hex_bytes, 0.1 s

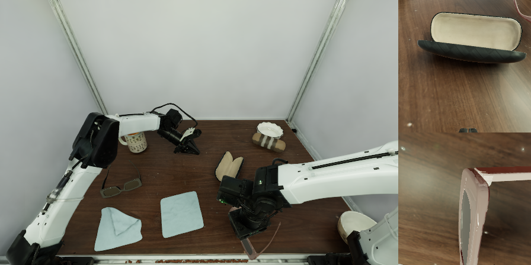R 135 547 182, -6 100 -4, 94 7 32, 36. L -9 513 486, 82 51 -27, -30 -2 -95, 0. Camera 580, 0 63 77, 100 0 0

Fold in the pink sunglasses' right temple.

7FF7FE8298008008009D8800800800800800800FFF
